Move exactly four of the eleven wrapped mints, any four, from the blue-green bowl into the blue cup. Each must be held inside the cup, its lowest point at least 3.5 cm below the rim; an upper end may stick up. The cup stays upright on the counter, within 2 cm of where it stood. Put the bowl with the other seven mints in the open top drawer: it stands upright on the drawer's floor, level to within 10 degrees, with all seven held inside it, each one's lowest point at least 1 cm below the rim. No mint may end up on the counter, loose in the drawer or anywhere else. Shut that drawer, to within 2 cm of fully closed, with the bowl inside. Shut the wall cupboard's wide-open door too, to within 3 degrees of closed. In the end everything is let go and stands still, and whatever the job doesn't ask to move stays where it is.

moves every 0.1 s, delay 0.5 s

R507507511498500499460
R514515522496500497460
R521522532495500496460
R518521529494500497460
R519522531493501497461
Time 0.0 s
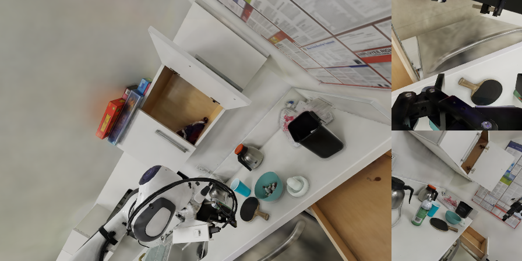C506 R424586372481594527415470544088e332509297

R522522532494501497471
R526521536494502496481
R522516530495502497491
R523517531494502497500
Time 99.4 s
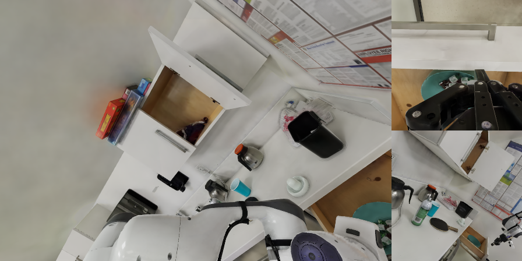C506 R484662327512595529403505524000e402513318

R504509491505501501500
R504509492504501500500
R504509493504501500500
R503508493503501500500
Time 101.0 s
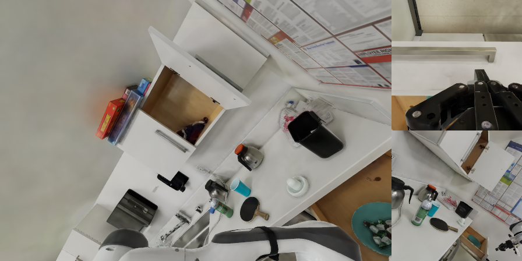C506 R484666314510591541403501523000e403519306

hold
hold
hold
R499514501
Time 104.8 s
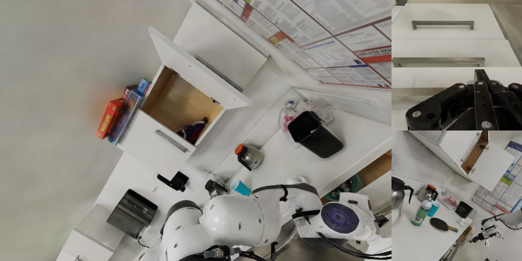C506 R498696376508591542402498522000e430546329

R512499520499503498500
R511499517
R511499517
R510499516
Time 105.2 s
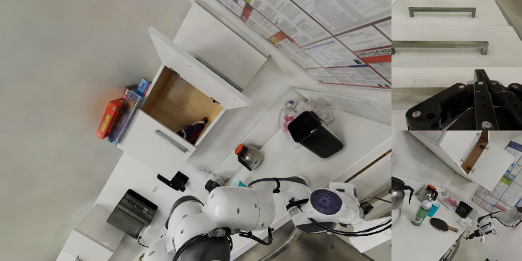C506 R500695387508591541402498522000e431548336

R510499516
R510499516
R510499516
R510499515
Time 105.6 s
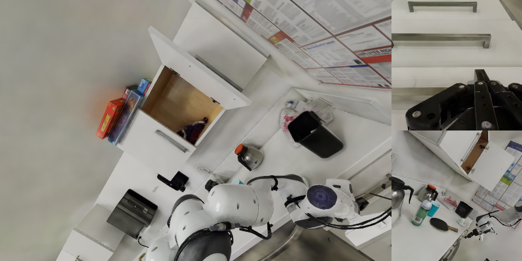C506 R502695392508591541402499522000e431549340

R509499512
R508499509
R507499507
R506499506
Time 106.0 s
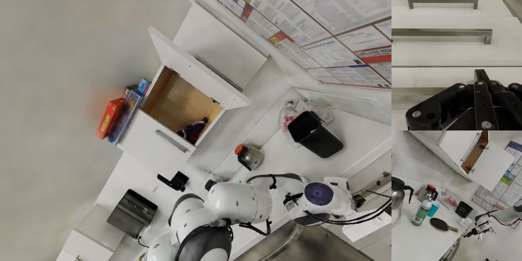C506 R503695395508591541403499522000e431550342

R505499505
R504499504
R503499503
R503499503
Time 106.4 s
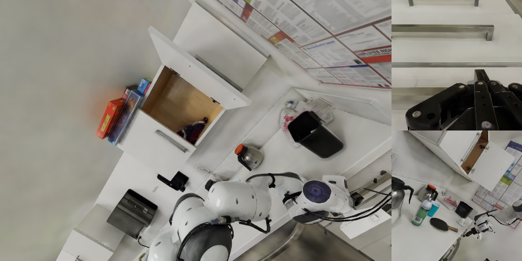C506 R503696397509591541403499523000e431550343

R502499503
R501499503
R501499503
R501499503
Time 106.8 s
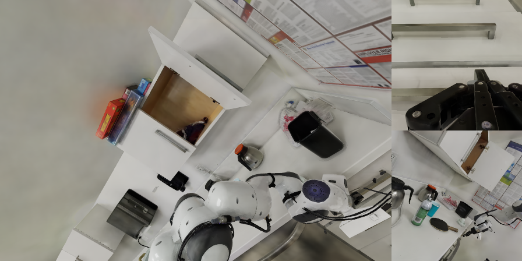C506 R504696398510591541403500524000e431551344

R501498503
R501498503
R500498503
R500498503
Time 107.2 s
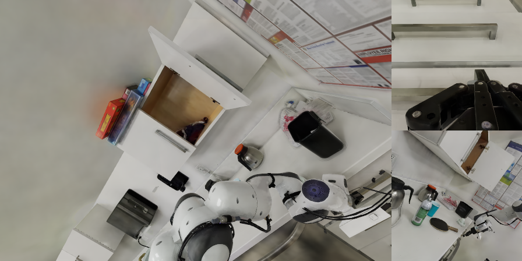C506 R505696398510591540403500524000e431551344

R500498503
R501483485
R502468468
R504449456502499500500
R501435447
R494427454504497502500
R489423464506496502500
R487422478508495502500
R486423487508495502500
R488425491509496501500
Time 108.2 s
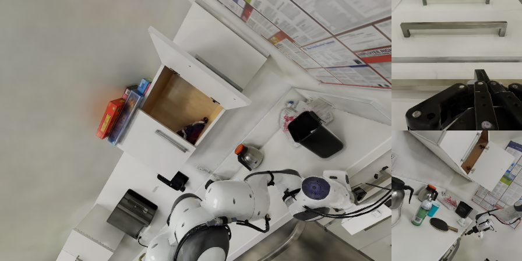C506 R511688393514590541404503527000e430547341

R489426493509496501500
R490426493510497501500
R492427492510497500500
R495426492510497500500
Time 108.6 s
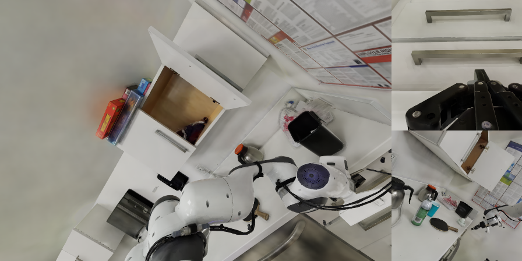C506 R516668386516588546404503527000e424535334

R497426493510497500500
R499426494511497499500
R501426495511498499500
R501426496511498500500
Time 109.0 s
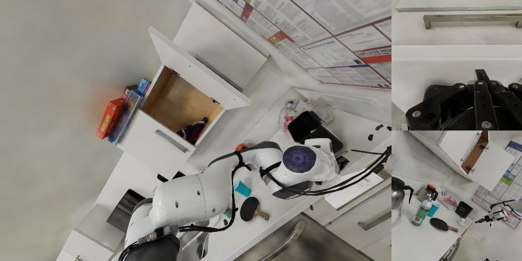C506 R520642388516583554403502526000e416524331

R502427496511498500500
R503426496511499500500
R504426496511499500500
R505427496512499500500
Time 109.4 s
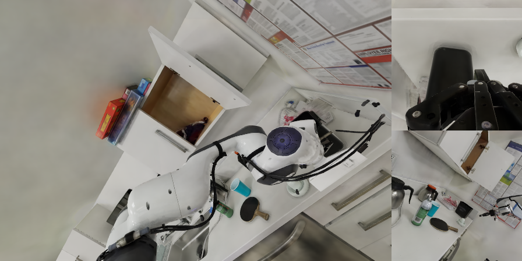C506 R524619389518577561403502525000e409517330

R505427496512499500500
R506427496512498500500
R507427496512498500500
R508427496511498500500
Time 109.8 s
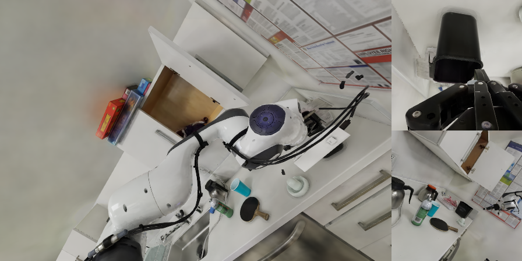C506 R529596390519571568403503525000e404513330

R509427496511498500500
R510427496512498500500
R512428496512498499500
R509453495510498500500
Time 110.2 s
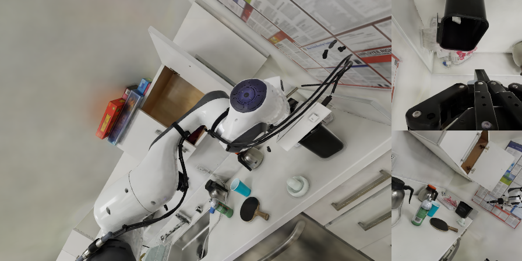C506 R533573391521563575403502525000e402512329

R505477494507498501500
R502497495505497501500
R499504496504497502500
R498505496503497502500
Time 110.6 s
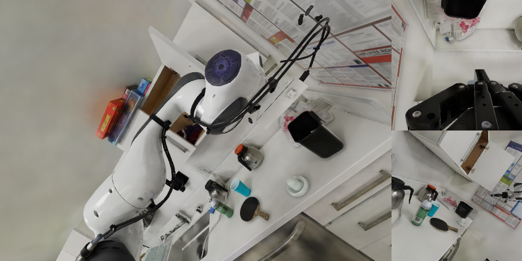C506 R536552393522557579403502525000e403512329

R496503495503497501500
R497502494
R498501495
R498501496
